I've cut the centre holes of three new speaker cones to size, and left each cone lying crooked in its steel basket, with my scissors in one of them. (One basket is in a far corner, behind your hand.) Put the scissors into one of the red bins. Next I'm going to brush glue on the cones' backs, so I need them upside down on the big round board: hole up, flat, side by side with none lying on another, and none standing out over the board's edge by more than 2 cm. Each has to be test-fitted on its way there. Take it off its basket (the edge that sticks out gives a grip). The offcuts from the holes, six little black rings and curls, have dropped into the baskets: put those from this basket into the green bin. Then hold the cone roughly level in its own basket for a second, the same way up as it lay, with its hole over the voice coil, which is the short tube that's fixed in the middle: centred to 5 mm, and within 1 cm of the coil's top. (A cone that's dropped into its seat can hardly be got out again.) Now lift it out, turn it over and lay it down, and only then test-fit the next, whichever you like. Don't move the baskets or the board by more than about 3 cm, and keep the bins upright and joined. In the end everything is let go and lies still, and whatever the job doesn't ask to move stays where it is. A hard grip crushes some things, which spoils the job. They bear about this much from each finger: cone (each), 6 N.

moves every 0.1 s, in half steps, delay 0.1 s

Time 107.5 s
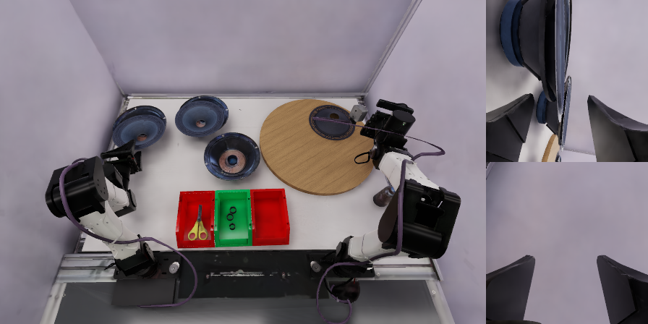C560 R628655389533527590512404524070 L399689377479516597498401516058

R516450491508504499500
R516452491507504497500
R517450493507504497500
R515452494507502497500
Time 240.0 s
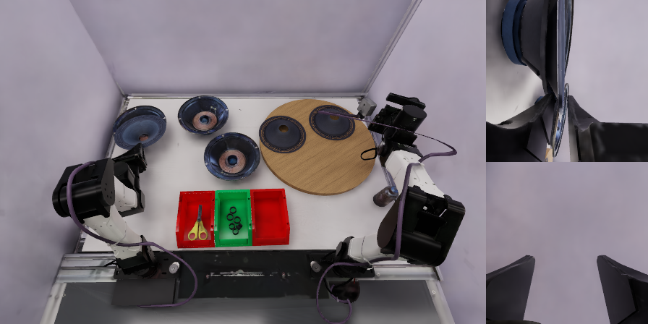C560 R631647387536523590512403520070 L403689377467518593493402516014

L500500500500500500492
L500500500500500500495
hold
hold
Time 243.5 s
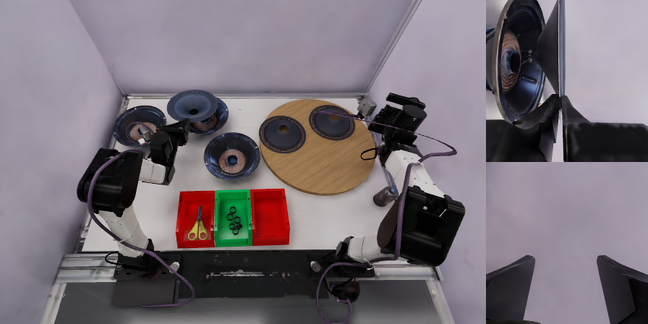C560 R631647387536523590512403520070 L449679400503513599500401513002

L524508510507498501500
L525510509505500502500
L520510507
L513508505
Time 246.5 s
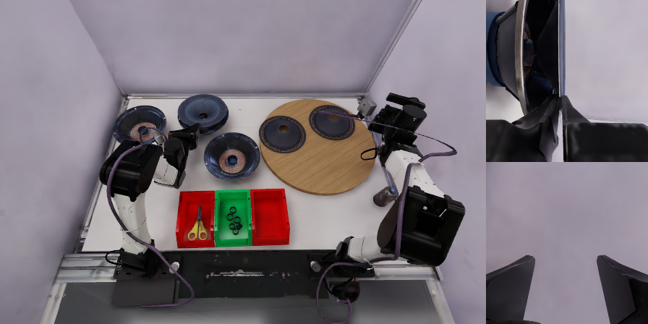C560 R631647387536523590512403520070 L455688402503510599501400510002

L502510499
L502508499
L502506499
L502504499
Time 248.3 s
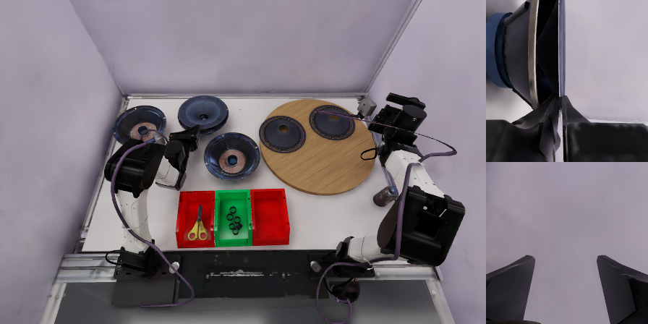C560 R631647387536523590512403520070 L455690402503509600501400508002

hold
hold
hold
hold
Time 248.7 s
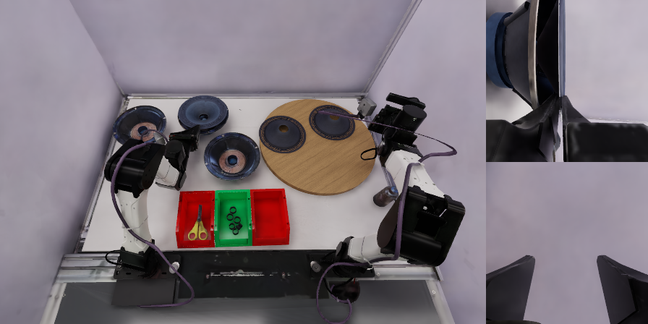C560 R631647387536523590512403520070 L455690402504509600501400508002

hold
L500494500
L500486500
L500470500
L500454500
L500432500
L500414500
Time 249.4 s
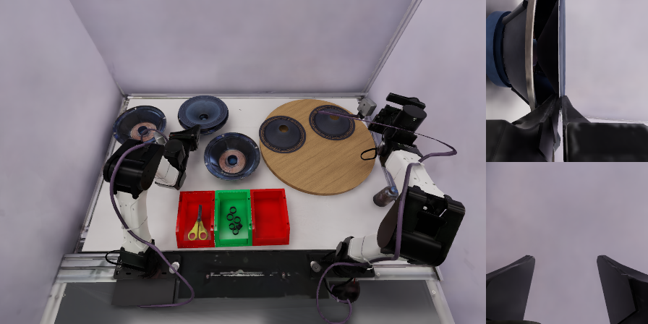C560 R631647387536523590512403520070 L455688402504509599501400509002

L514416498500504511500
L527428497500508520500
L542446497496510532500
L558454498497514538500
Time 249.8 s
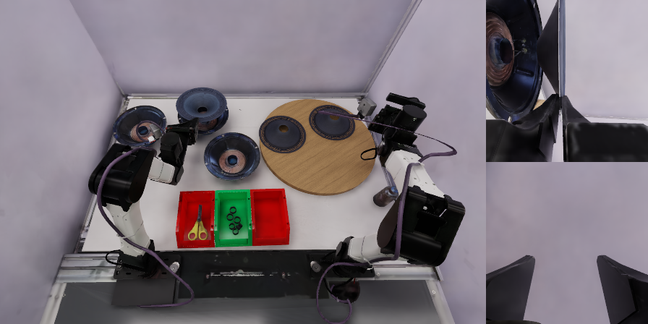C560 R631647387536523590512403520070 L458678401506510599510401509002

L568452496500516546500
L567448494503518549500
L563448491505516552500
L561446490505516554500
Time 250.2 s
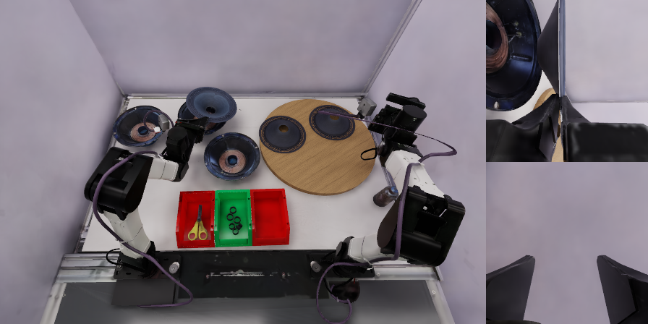C560 R631647387536523590512403520070 L467675400513512598529405508002

L561446485508516555500
L558444484508516555500
L553446482511516556500
L551446481511516556500
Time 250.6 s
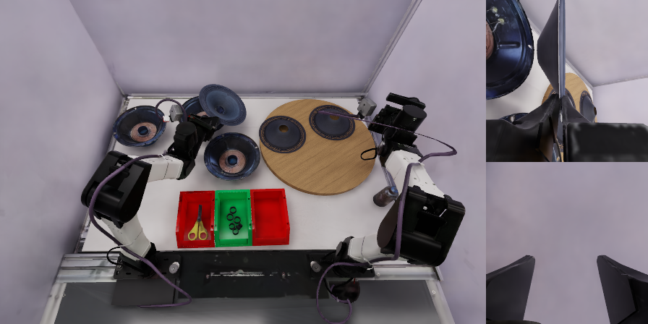C560 R631647387536523590512403520070 L479671397523514596556417499002

L548446480512516556500
L548448480512516556500
L547448478514516555500
L545448479516514554500
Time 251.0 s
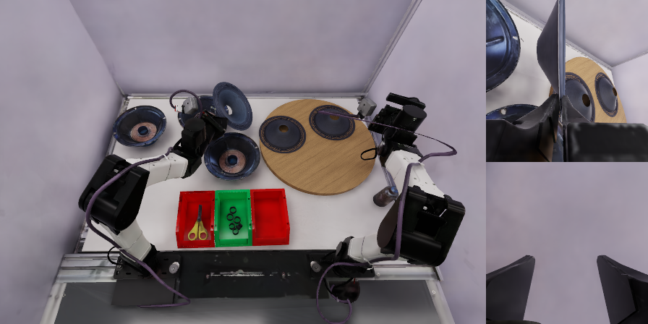C560 R631647387536523590512403520070 L486668394529516594572432489002

L543448478518514553500
L542446480518514553500
L542444480520514552500
L542444480522514552500
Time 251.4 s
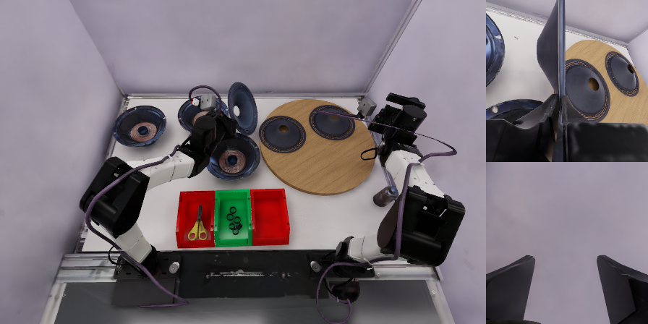C560 R631647387536523590512403520070 L495666390536519591585453476002

L542446480523516551500
L542448480523516549500
L541448483523516549500
L543452484523516549500
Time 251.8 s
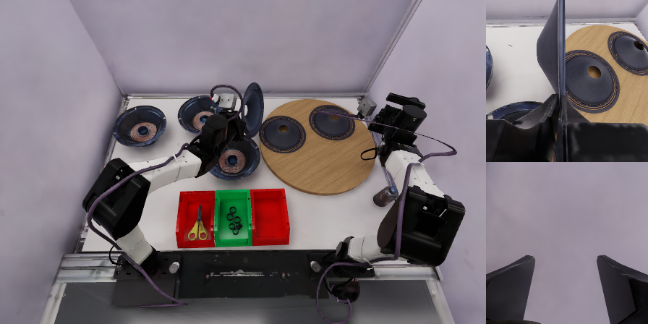C560 R631647387536523590512403520070 L503663387542519589590476462002

L545460483523516549500
L547470483523516551500
L550482484523516551500
L551490487523516551500
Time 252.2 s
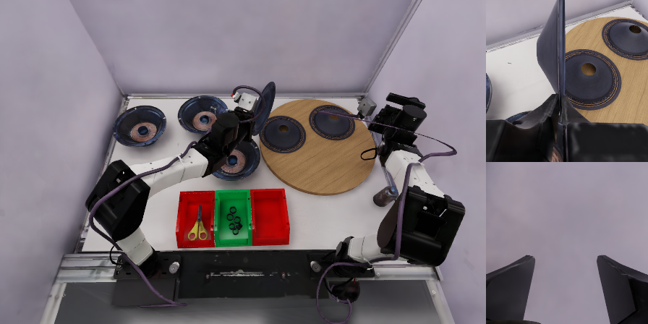C560 R631647387536523590512403520070 L512659383549518585587501450002

L553494487523516551500
L554492488523516551500
L556490488525516550500
L557490487526516547500
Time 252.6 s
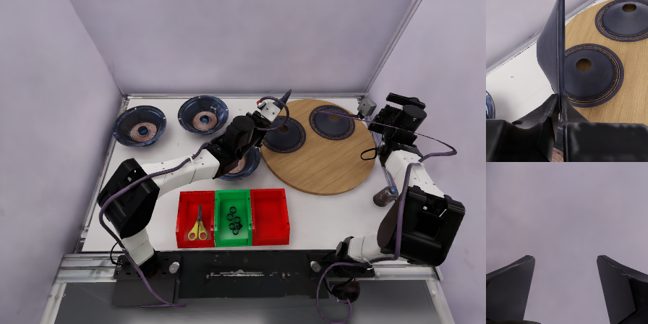C560 R631647387536523590512403520070 L523660380555521581575529441002

L558494484528516547500
L558496484528516547500
L560498483530516546500
L562496483530518546500
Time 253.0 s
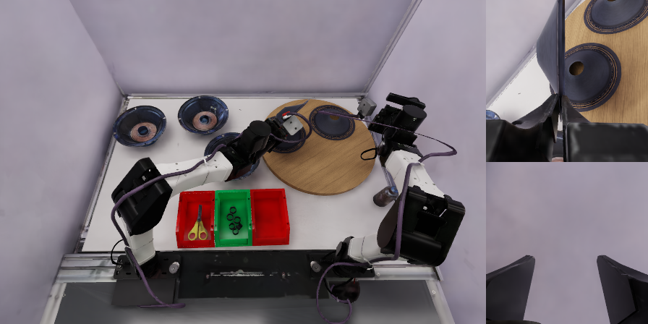C560 R631647387536523590512403520070 L532662377559523577561549438002

L564500482531518543500
L564502482530516541500
L563504480530516540500
L563504480529516538500
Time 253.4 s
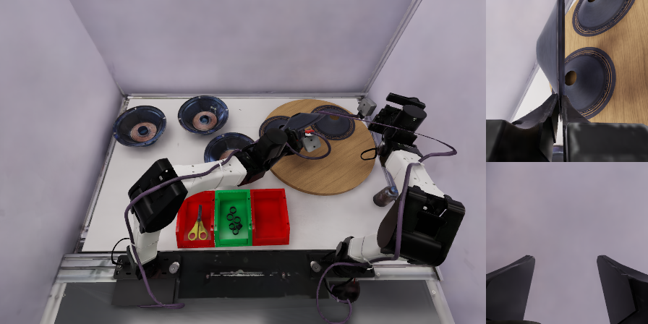C560 R631647387536523590512403520070 L544666372564525572539570440002

L561504479530514535500
L561504479529514533500
L558506478528514531500
L557506476529514529500
